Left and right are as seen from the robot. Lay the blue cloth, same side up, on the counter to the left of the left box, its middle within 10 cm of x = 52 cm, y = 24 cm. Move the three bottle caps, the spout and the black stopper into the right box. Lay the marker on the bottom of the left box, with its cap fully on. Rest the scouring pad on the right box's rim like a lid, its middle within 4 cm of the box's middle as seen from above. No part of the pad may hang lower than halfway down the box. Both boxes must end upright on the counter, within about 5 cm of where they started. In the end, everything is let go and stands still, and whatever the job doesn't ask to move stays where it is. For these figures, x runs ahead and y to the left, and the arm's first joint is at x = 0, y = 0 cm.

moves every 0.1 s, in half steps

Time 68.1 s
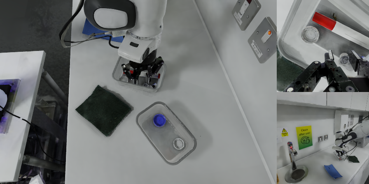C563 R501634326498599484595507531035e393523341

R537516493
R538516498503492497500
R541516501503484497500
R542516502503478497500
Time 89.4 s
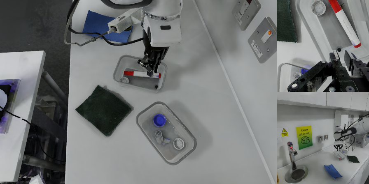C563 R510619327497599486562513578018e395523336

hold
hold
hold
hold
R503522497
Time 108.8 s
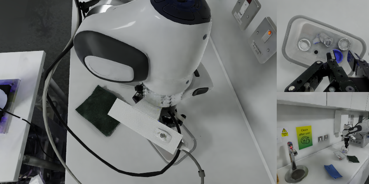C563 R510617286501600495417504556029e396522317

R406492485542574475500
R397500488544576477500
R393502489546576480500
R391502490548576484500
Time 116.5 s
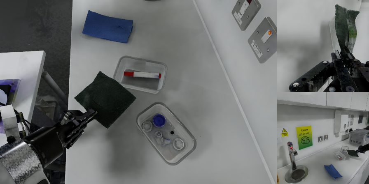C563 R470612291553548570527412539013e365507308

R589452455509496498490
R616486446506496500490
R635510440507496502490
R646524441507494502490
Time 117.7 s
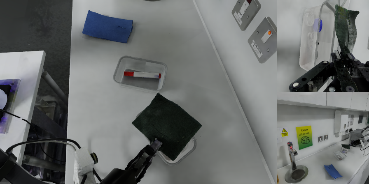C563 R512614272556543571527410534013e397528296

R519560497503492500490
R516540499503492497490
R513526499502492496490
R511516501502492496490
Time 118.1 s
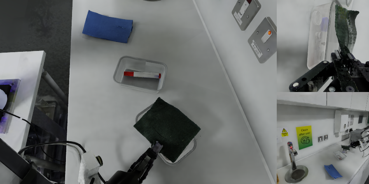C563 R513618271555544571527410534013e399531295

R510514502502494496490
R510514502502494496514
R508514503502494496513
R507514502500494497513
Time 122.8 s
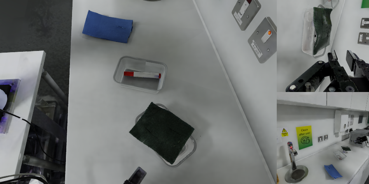C563 R501600254554542573525409534025e393528289

hold
hold
hold
hold
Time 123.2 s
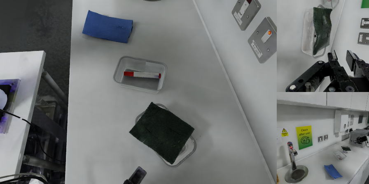C563 R501600254554542573525409534025e393528289

hold
hold
hold
hold
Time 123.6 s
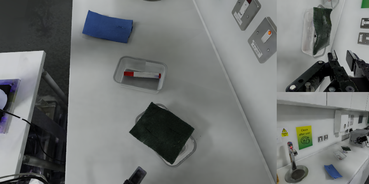C563 R501600254554542573525409534025e393528289

hold
hold
hold
hold
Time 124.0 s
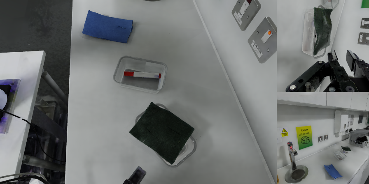C563 R501600254554542573525409534025e393528289

hold
hold
hold
hold
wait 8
done
